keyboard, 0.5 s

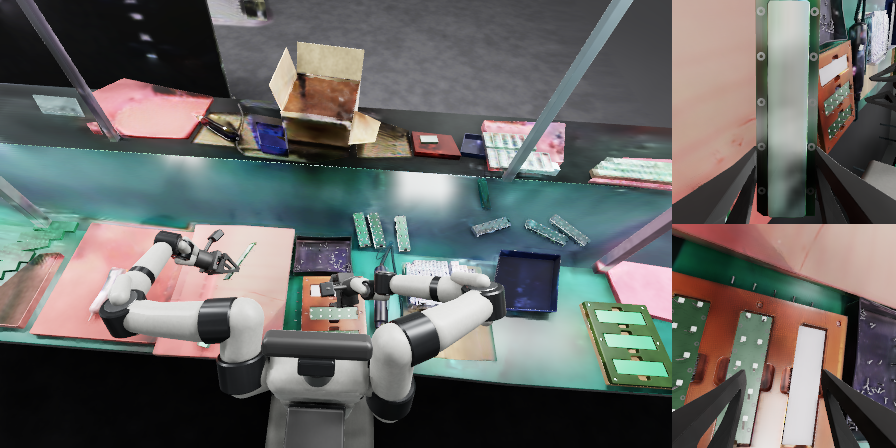R 15 1107 456, -58 81 8, -18 -23 96, 60. L -317 1074 530, 73 68 3, 67 -70 -25, 43. Camera 1235, 2 83 56, 100 -3 0

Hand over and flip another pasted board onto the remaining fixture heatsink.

R> d3 r53 w47 i19 q17 j16 L> d79 r23 k11 q3 l20 x11
